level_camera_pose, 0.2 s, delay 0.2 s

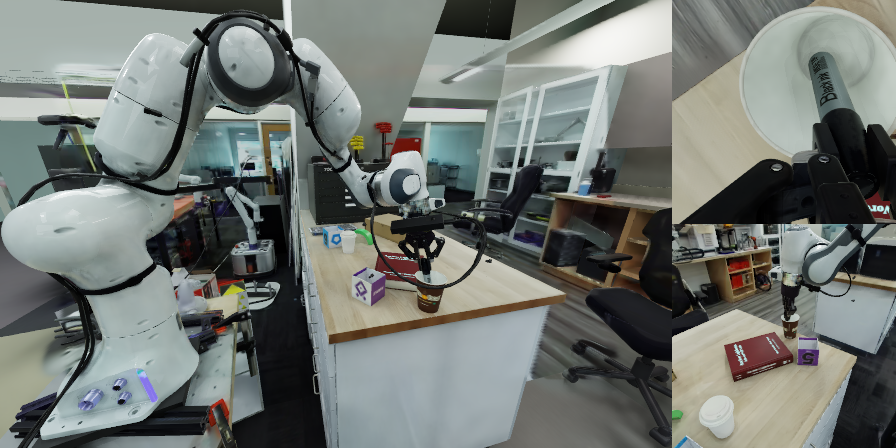R 269 325 625, 23 97 -7, -88 23 40, 22. Camera 455, -1 28 96, 100 2 0
R567581406523597493412523540022

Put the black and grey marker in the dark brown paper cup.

R567582406524597492412526541000
